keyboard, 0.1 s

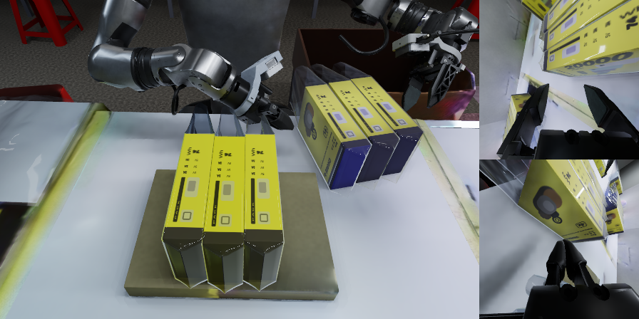R 85 351 422, 80 60 1, 47 -61 -64, 0. L 322 333 460, -46 56 -69, -19 70 69, 54. Camera 433, 0 72 69, 100 0 0

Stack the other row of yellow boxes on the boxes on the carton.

R> d6 f5 w1 L> a4 f8
